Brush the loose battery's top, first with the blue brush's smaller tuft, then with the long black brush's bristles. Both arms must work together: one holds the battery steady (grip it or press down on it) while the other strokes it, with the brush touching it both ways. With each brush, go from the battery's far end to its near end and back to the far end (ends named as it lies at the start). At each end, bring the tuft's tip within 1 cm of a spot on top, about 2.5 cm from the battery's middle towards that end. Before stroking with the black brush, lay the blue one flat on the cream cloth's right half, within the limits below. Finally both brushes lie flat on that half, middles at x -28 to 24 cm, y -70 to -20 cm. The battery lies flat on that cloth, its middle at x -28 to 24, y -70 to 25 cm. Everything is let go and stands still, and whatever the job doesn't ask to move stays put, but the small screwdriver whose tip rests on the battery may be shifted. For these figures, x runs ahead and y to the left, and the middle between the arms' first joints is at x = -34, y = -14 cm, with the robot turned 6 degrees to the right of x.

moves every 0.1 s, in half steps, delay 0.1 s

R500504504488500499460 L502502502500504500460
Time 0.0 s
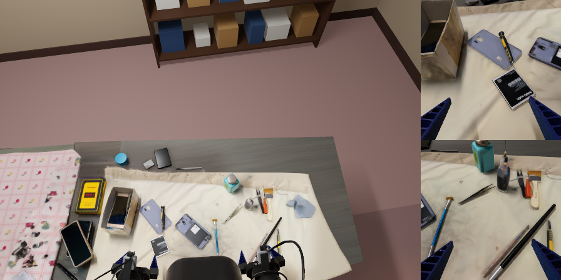C561 R536806297483558580598504518104e559742180 L426809292507559581599504489104e419745174

R499508508478502497460 L505506505498510500460
R495502522472502495460 L507508509498514500460
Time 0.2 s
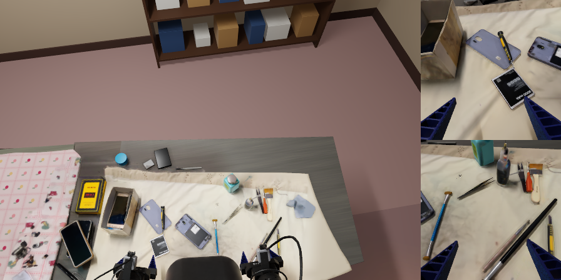C561 R536807297484563576598505518081e559745182 L427809292509559580599503487081e417745174

R493506521467502494460 L507510511498514500460
R491502527467500494464e524584616 L507512511498514500460
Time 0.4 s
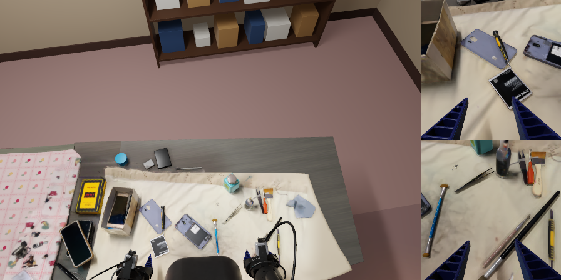C561 R536809297486573567599504516052e559752189 L428810293513560579598503482051e412745176

R489504527467500494480e530574635 L507512511498516500460
R484506528467500494494 L507514511498516502473
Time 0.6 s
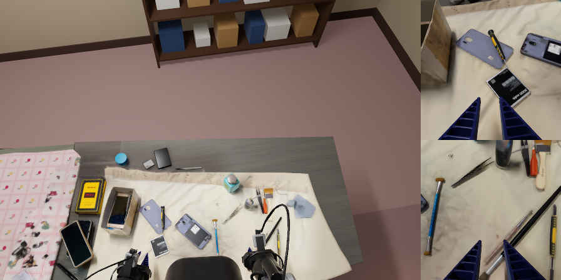C561 R535810299488581557599505514028e561760201 L429811294517560578597502477018e407745178

R478510528467500494500 L507514511498516502490
R474512529467500494500e499532651 L509516509498516500500
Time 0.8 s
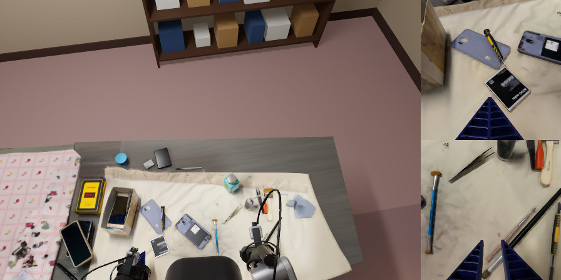C561 R534811301490588545599504514025e561766216 L429813295521561576596503471000e402745181

R468514528465502494500e515510657 L509516511498516500500
R464516530463500491500 L509518509496516500500
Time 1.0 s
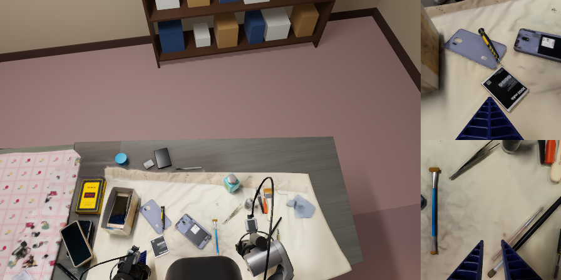C561 R530813304492595530599504512025e564768236 L430815296527562574594502465000e396745186

R458518529463500491500 L509518511498516500500
R464520534465498488500 L509520509498516500500
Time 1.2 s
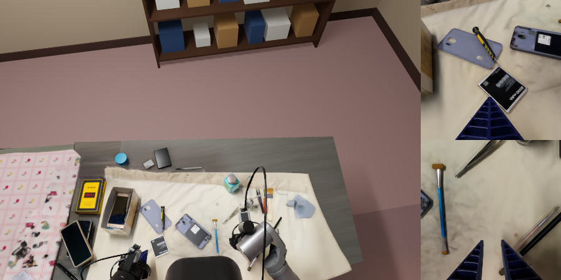C561 R525815306494598517599504510025e567764253 L431816297531562572591501460000e391745189

R446522532465500492500 L509520509498516500500
R467514522479500493500e474466583 L505512507498510502500
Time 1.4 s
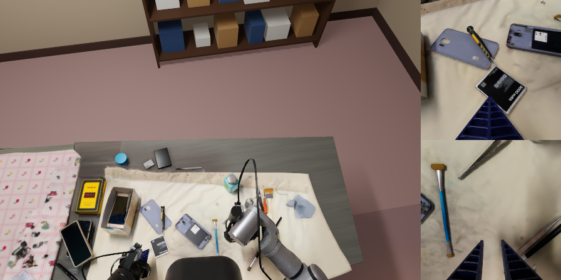C561 R521817308496600507599503511025e567760264 L432818297534563570590501456000e388744192

R465512520480500496500e463468568 L503512504498508502500
R453518522476500495500 L507514505498510500500
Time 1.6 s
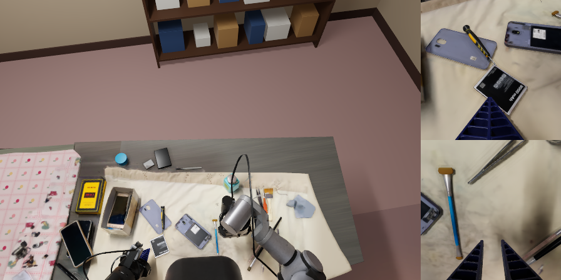C561 R517818310497600499599503510025e563757273 L432819298536563568588501453000e386744195

R444516525476502495500 L505516507500510500500
R456514517480502496500 L505512507500508500500
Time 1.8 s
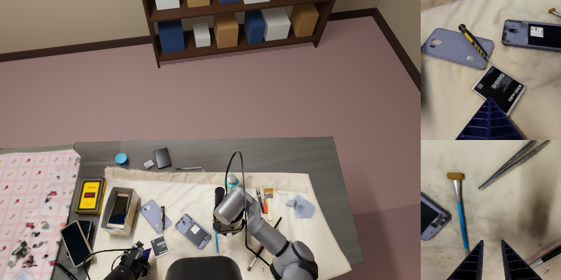C561 R511820312499600491599502510025e556754279 L433820299538564567587500450000e384744198

R466512514486502496500e456460547 L504510502498508500500
R470510512488500497500e469458542 L501508504498506500500
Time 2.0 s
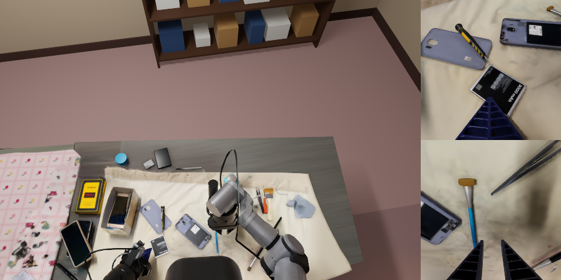C561 R506821314499599484600502509025e550752283 L433822299540564566585500448000e382743201

R484508514493500495500 L502508502
R483506508494500497500 L502506502500504500500
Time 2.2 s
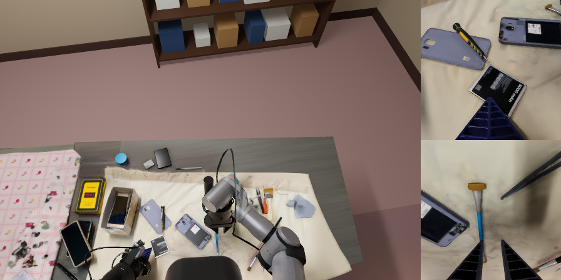C561 R504822315501598481600501509025e546748287 L433822299541564565584500446000e380743203

R485504506494500497500 L502504502
R487502506e483472522
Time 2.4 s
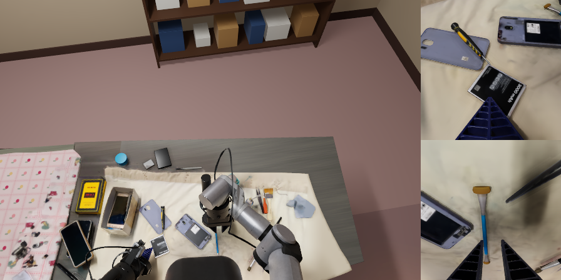C561 R502823316501598478600501509025e543746289 L434823299542564564584499445000e380743203

R491502505496502500500e491470521 L502502500
R501504508 L502502502500502500500
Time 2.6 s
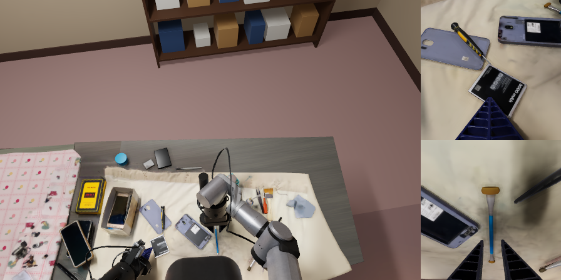C561 R500823316501597477600501509025e541744291 L433823300542564564583500445000e379743204

R495504505496500498500 L504504502
R489504505
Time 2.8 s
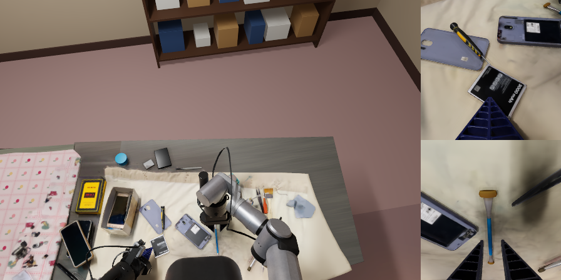C561 R500823316502597476600501508025e540742292 L434823300543564564583500444000e379743204

R491502505
Re497484510
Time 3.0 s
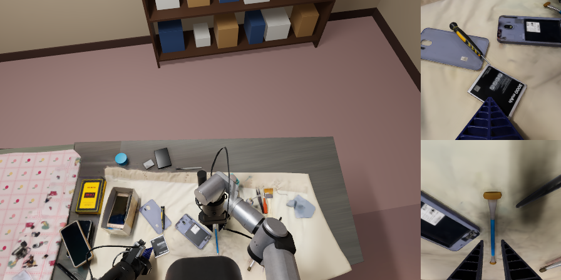C561 R499823317502597475600500509025e538741292 L434823300543564564583500444000e379743205

Re501486510
R509500505
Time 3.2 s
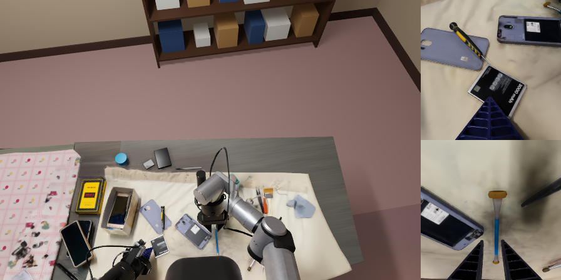C561 R498823316501597474600501509025e537740293 L434824300543564563583500444000e379743205

R504500500
hold
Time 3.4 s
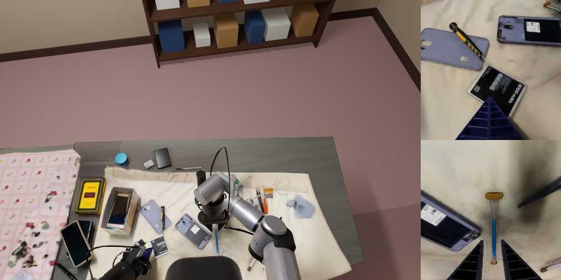C561 R499823317502597475600500509025e538740293 L434824300543564563583500444000e379743205

hold
hold
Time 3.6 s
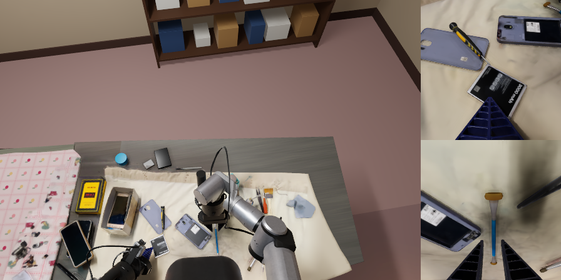C561 R499823317502597475600500509025e538740293 L434824300543564563583500444000e379743205

hold
hold
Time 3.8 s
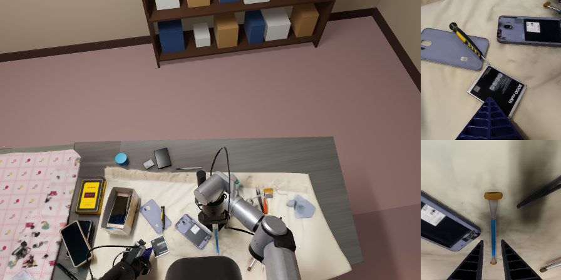C561 R499823317502597475600500509025e538740293 L434824300543564564583500444000e379743205

hold
R502512502 L500510500
R501522504 L500518500
R504524502 L500518500
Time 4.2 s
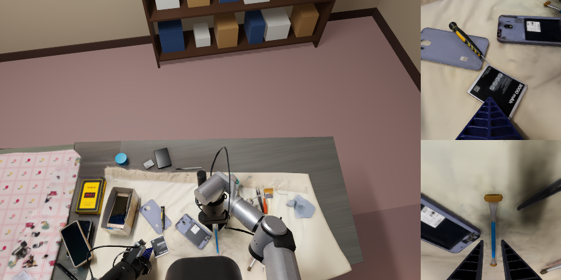C561 R499825317502597475600501509025e537740293 L434825300543564564583500444000e380743205

R504520502 L500514500
R502516502 L500510500
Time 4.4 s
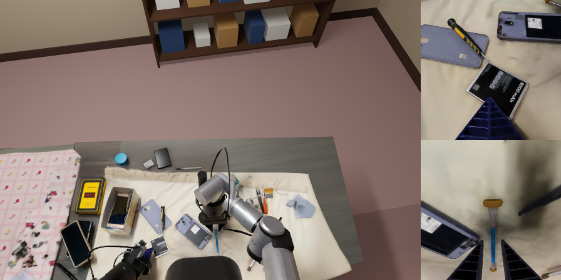C561 R499827317502597475600500509025e536740293 L434826300543564564583500444000e380744206

R500512502e487490504 L500510500
R500510502e489488507 L500510500
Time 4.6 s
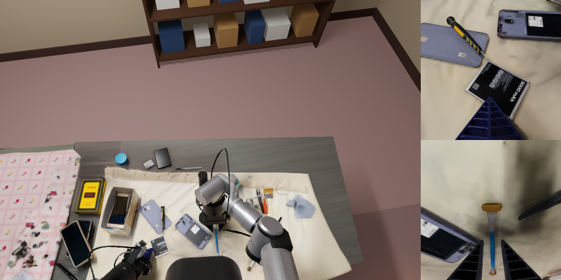C561 R498829317501597474600501509025e535740293 L434828300543564564583500444000e380745206

R505510505 L500510500
R506512501 L500510500
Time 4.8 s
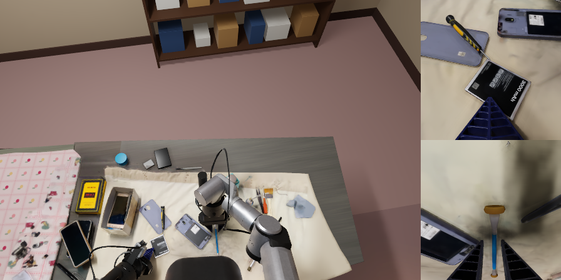C561 R499830318502597475600501509025e535739293 L434828300543564564583500444000e380745206

R500510500 L500510500
R500506500498500500475 L500506498
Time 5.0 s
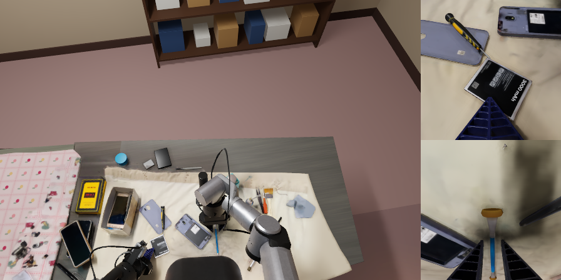C561 R499831318502597475600500509025e534739293 L434829300543564564583500444000e380745207

R500504498498500500475
R498502500500500500487
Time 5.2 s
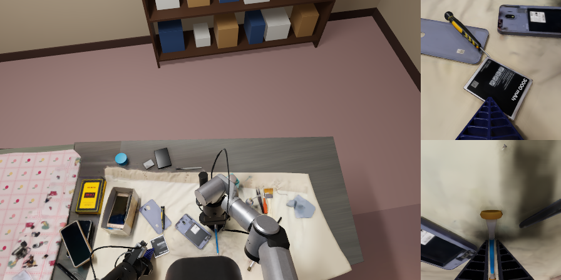C561 R499831318502597474600500509009e533739293 L434830300543564564583500444000e380746207

R500502498500500500495
R500502498500500500495
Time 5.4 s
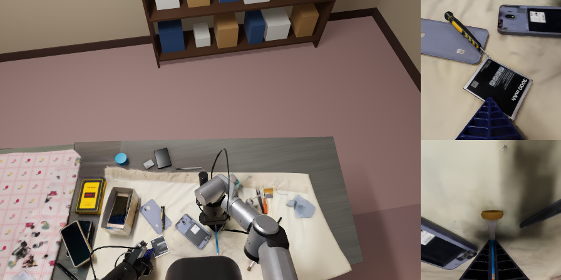C561 R499831318502597474600500509005e533739293 L434830300543564564583500444000e380746207

R500502498500500500495
hold
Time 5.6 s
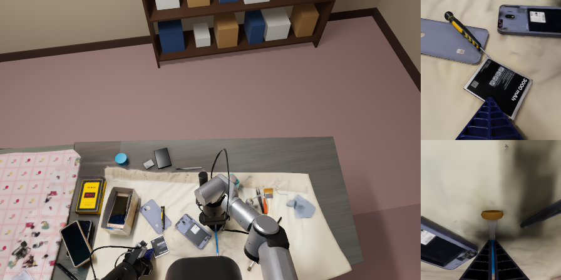C561 R499831318502597474600500509005e534739293 L434830300543564564583500444000e380746207

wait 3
R491474505506504503495
R481446508511508505495
R449434520517506508495
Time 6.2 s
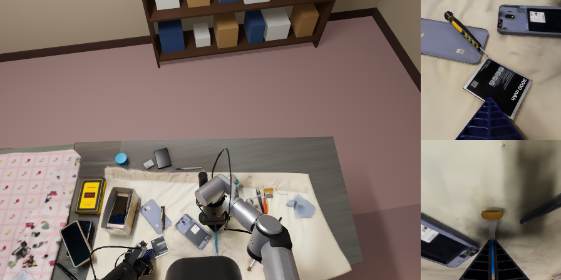C561 R498828318501597477600501505005e536739294 L434830300543564564583500444000e380745207

R422438527519506510495
R418452530519508510495
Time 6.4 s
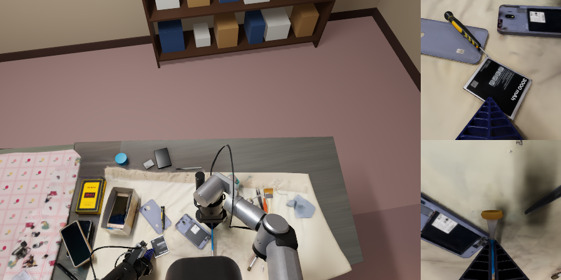C561 R491821321496599484600504502005e539737295 L434830300543564563583500444000e380745207

R428466527517508508495
R435474522513506506495
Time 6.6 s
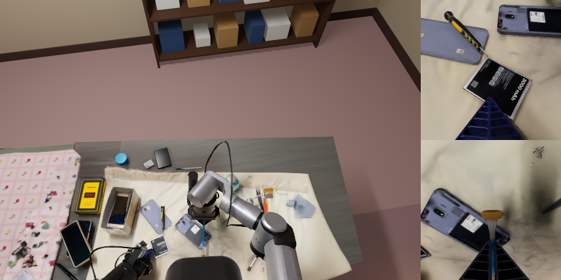C561 R485818323494599489600506499005e537736295 L434830300543564563583500444000e380745207

R433476524515506506495
R433478524515508506495
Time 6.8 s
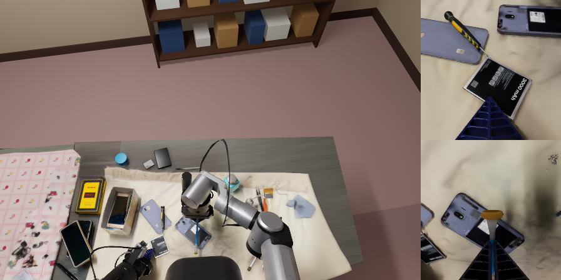C561 R478816325492599495600508497005e534735296 L434830300543564563583500444000e380745207

R435482522515506508495
R433484522517508508495
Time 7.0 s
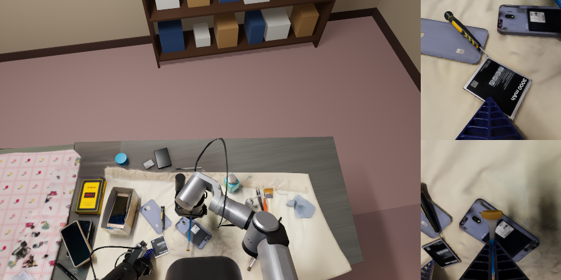C561 R471814328489599500599511495005e531735295 L434830300543564563583500444000e380745207

R433486522519510506495e471484503
R435486518517508506495e471482503
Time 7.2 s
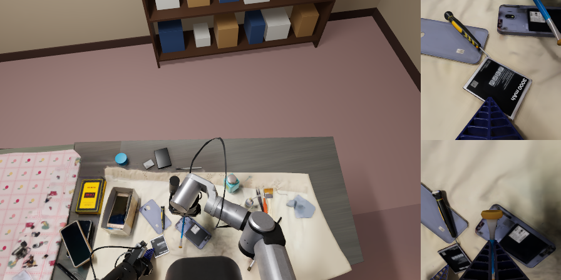C561 R464813330486599507599514492005e528734295 L434830300543564563583500444000e380745207

R464492512510504503495
R473496509511506505495
